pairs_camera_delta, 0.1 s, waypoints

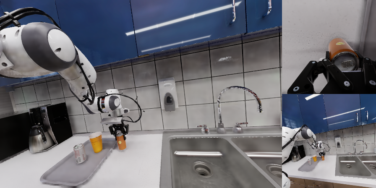R -139 308 725, 15 98 10, -96 12 24, 59. Camera 431, -15 -98 -9

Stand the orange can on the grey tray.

position x=-8 y=-53 z=-7 rotation rx=-0.6 ry=+0.0 rz=+0.1 grip=-40
